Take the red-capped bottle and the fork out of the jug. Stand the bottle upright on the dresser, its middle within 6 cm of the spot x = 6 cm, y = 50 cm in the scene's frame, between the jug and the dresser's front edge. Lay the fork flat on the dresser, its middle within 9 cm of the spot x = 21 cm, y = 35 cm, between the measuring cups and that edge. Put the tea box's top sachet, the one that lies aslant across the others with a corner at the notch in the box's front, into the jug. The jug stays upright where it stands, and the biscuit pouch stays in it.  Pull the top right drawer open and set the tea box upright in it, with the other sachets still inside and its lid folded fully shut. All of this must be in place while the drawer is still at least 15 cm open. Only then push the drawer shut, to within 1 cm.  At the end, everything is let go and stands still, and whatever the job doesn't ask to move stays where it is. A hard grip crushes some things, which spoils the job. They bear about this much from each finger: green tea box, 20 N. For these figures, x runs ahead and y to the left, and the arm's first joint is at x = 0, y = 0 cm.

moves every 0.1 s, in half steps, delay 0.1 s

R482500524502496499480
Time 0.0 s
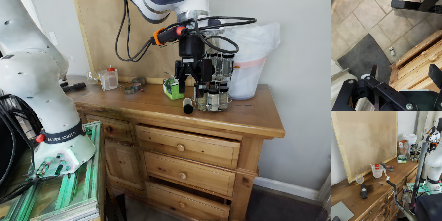C527 R516548366493598480454515587088e410436368

R466498550504492499480
R452496571507488498482
R441492585509486497492
R434488587510486495500
R433488584511488493500
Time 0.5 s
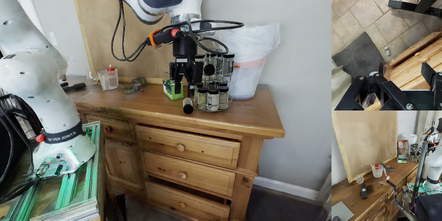C527 R511549375493598481448513584068e407436368

R432488582511488493500
R434490582511490493500
R434490580511490493500
R435492583511490493500
R435492583512490493500
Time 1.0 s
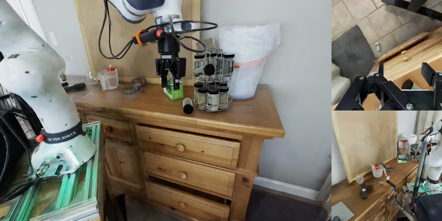C527 R500548390496599485440510579068e397437366

R438492582512490493500
R438492582511490493500
R436492581511490493500
R438494582511490493500
R438494582510490495500
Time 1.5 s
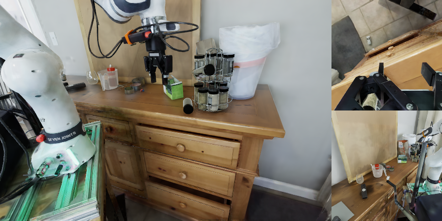C527 R491547404499599489434507575068e390438364

R438494582512490495500
R439492580512492495500
R439492580512492495500
R439492580511490493500
R440494580511490493500
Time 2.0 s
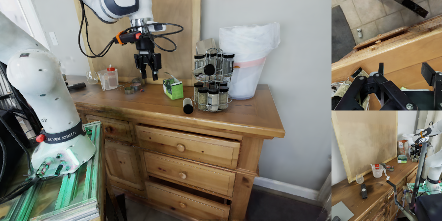C527 R479547420501600495427504568068e385439360

R439494580510490495500
R439494580512490495500
R441494578512490495500
R440494580512490495500
R440494580509490497500
